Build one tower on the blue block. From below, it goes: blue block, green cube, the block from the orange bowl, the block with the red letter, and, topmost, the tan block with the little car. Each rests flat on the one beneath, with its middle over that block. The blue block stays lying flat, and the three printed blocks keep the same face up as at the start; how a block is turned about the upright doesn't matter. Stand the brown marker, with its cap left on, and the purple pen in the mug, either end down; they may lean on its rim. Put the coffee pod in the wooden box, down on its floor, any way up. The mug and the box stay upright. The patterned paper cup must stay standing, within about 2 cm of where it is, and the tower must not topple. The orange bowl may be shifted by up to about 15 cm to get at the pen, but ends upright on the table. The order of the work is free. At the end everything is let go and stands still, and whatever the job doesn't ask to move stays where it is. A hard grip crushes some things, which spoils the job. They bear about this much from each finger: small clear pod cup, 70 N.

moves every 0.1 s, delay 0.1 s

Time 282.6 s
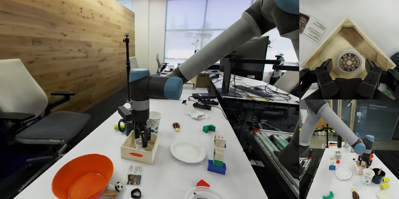C519 R491601381501600500452500588067

R500492500
R500484500
R500470500
R498460501
R494460499
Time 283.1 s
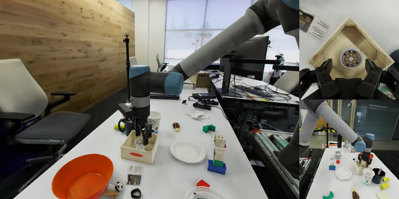C519 R492596380502600499452501588067

R490466496
R478475484501500501460
R467479473501501501460
R454485460501502502460
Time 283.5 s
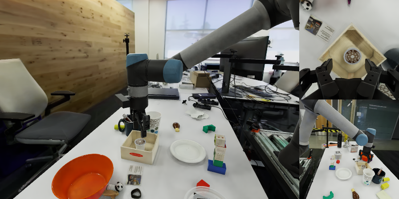C519 R488586377502600500452501588058

R449490454500503502460
R446494450500503502465
R446496449500503501475
R448500450500503501490
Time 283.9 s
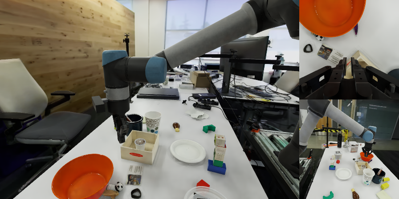C519 R471584360501600500455501589006

R449502452500503501500
R457506460
R463507466
R475507478
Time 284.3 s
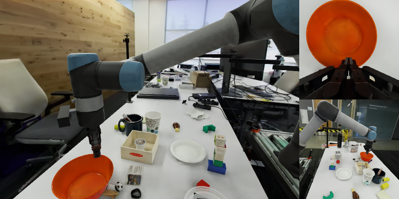C519 R456587343501600499458501591001

R481506484
R490502493
R493499497
R496496500
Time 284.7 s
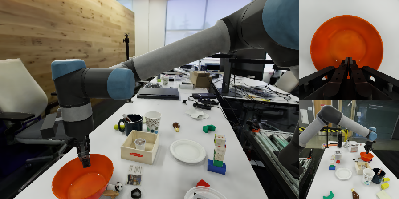C519 R451590338501600500458501591001

R496496500
R498497500
hold
hold
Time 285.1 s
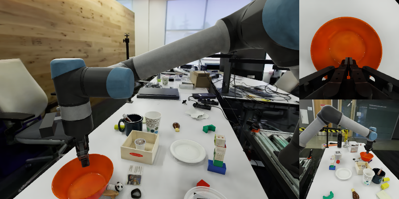C519 R450589338500600500458501591001

hold
R498506497
R496514493
R493531485
R491542479
R489540472
R488531468
